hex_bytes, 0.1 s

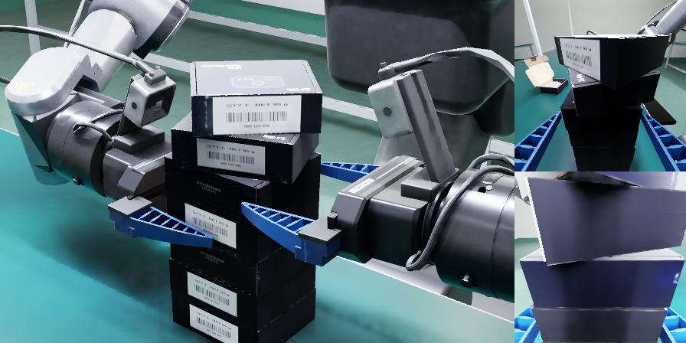R -16 352 665, 79 7 -61, -61 0 -79, 100. L 32 304 621, -79 7 61, 61 0 79, 100. Camera 465, 0 42 91, 100 -1 0

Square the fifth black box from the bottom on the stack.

81C80280080080080000181C8007EC8787F9802000
